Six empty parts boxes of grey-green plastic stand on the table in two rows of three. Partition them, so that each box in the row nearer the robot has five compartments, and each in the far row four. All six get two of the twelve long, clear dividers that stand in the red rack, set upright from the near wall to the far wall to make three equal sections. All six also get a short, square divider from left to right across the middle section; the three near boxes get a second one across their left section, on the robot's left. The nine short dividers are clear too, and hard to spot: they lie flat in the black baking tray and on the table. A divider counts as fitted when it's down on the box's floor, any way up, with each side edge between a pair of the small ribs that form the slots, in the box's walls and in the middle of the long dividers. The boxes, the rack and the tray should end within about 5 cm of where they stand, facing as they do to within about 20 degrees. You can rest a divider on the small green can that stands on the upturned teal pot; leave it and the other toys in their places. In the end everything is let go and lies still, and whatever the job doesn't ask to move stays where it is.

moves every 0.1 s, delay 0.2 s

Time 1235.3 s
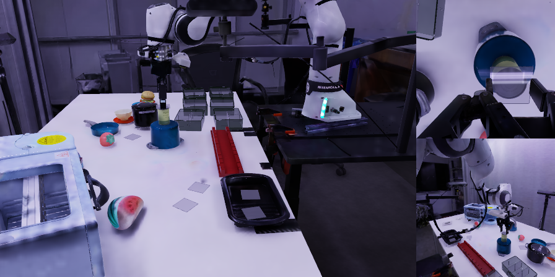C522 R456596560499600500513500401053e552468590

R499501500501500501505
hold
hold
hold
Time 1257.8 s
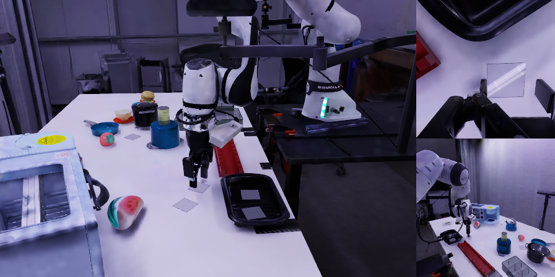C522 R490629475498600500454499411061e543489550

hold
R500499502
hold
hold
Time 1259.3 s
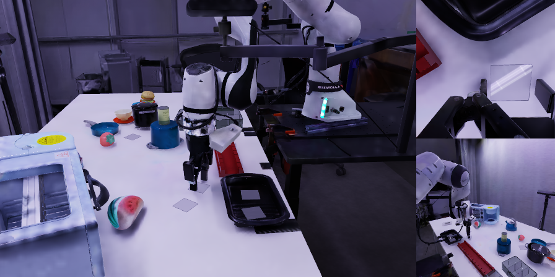C522 R490631476498600503455502411061e542491549

R499503497
R499502497
R499502497
R499502497
R498502497
R499502498
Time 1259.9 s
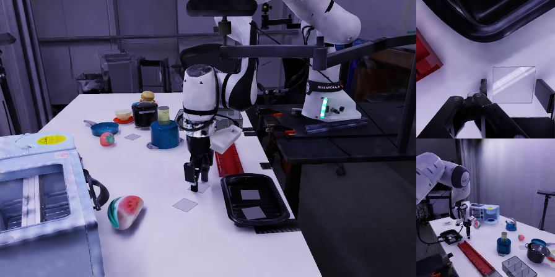C522 R490632476498600503455502411061e542492549

hold
hold
hold
R500499500500500499474
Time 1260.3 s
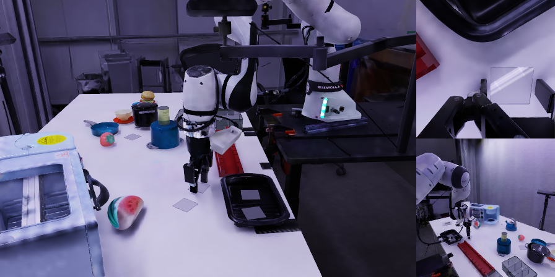C522 R490633476498600501456500410061e541492549

R500499500500501499474
R500499500500501499476
R503497502500501499485
R503498502500501499486
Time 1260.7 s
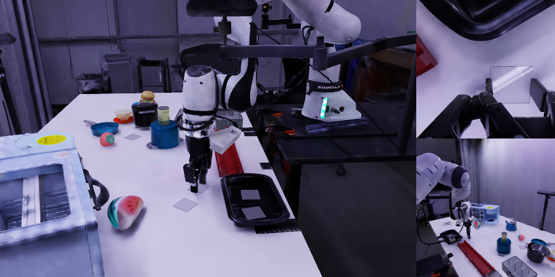C522 R489633475497600501456500410050e541492549

R503498502500501499486
R503498502
R503498502
R503498502
R503498502
R503498502
R503498502
R503498502
R503498502
R503498502
R503498502
R502498502
R502498501
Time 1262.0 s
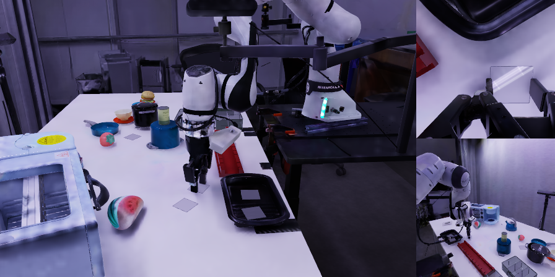C522 R490633476498600501456500410049e541492549

R501498500
R500498499
R499498499
R499498500
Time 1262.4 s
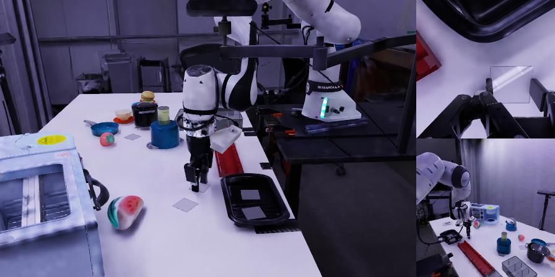C522 R490633476499600501456500410049e541492550

hold
hold
hold
R500496500
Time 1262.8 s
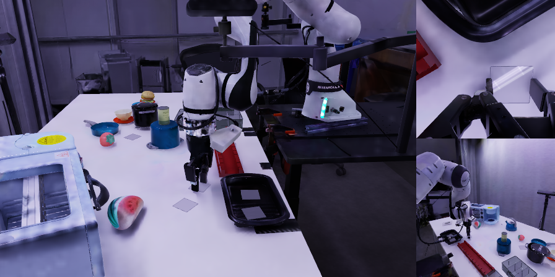C522 R490632476498600501456500410049e542491550

R500491500
R500484500
R500478501
R499469505501498500490
R499462508501496500490
R494457520501493500490
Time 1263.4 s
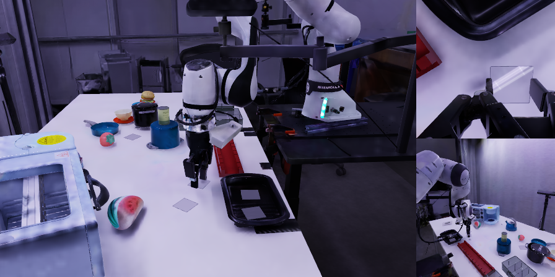C522 R490628475498600500455499411049e543489551

R490455532501491500490
R483459550501489500490
R479464563501487500490
R475469573501485499490
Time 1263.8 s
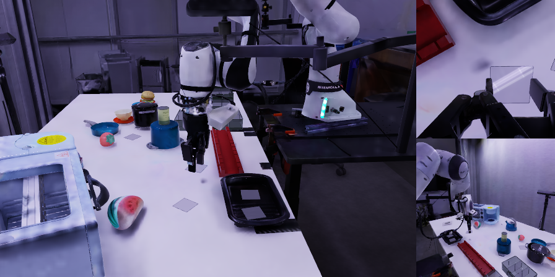C522 R487616480498600501460500408049e545481556

R474472578500483499490
R473473578500482499490
R473473577500481500490e516477535
R472472576500481500490e517479531
